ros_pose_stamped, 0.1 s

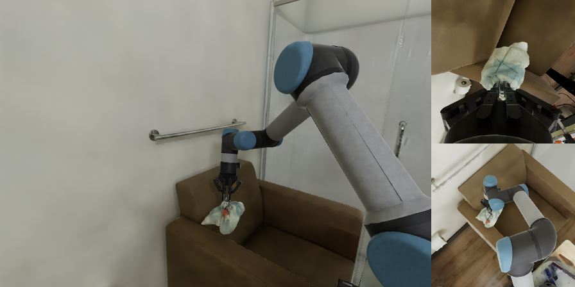R 643 -139 4, -14 26 -96, -90 -43 2, 10. Camera 150 542 448, 62 -75 -23, -77 -64 2
pose: {position: {x: 0.6431, y: -0.1390, z: 0.0038}, orientation: {x: -0.836, y: 0.529, z: 0.130, w: 0.071}}
gripper: {position: 0.0096}

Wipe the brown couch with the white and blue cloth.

pose: {position: {x: 0.6388, y: -0.1689, z: 0.0262}, orientation: {x: -0.885, y: 0.459, z: 0.054, w: 0.059}}
gripper: {position: 0.0000}
